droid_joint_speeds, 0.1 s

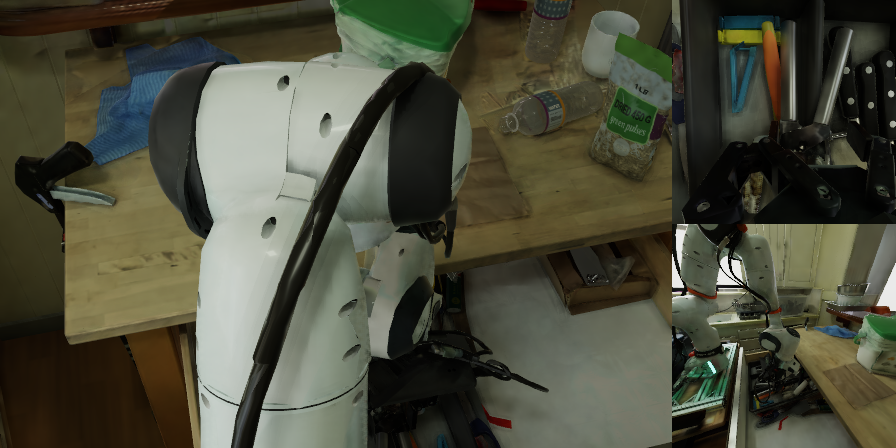R joints -10 26 -13 -147 10 156 -36, 313 -165 -147, -26 7 -96, -5 99 9, 71. Camera -190 2 860, 66 -13 -74, -19 -98 0

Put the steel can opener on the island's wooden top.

[0.01, -0.01, -0.01, 0.00, -0.01, -0.01, 0.03, 0.20]
